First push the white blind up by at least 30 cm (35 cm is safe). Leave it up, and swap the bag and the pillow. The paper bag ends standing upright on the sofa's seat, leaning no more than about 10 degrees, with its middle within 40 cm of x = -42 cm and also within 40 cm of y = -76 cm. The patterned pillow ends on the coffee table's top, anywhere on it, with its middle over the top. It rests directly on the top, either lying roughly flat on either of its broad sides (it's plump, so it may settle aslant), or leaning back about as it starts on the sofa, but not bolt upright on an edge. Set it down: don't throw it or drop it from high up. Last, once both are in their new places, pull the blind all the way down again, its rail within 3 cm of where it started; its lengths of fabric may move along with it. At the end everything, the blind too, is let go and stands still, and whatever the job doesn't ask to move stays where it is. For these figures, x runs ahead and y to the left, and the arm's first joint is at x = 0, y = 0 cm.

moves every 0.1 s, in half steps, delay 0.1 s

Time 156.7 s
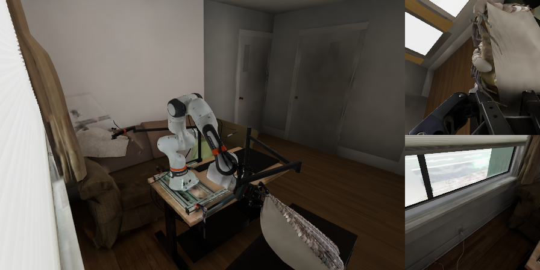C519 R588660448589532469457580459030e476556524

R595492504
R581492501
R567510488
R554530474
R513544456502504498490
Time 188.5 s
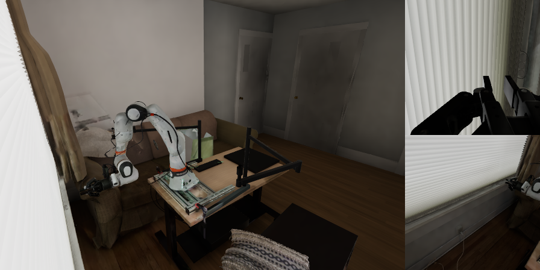C519 R311687502420500439500600501023e395571552

hold
hold
hold
hold
hold
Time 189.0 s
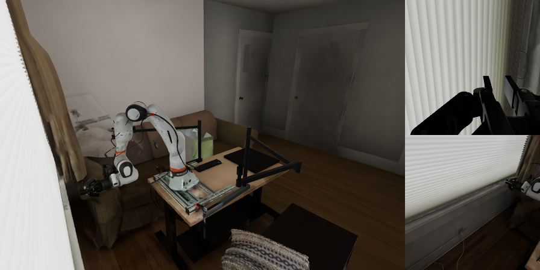C519 R310687502421500439500600501023e395571552

hold
hold
hold
hold
hold
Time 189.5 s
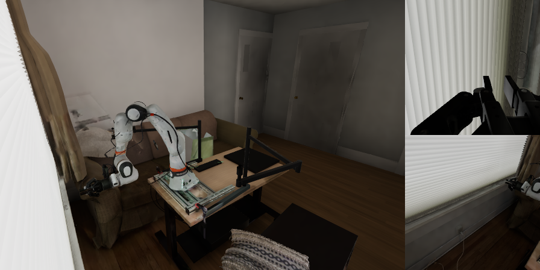C519 R310687502421500439500600501023e395571552

hold
hold
hold
hold
hold
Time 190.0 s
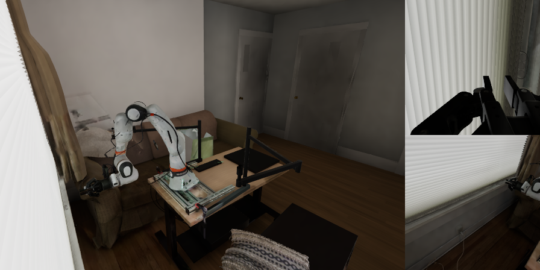C519 R310687502421500439500600501023e395571552

done
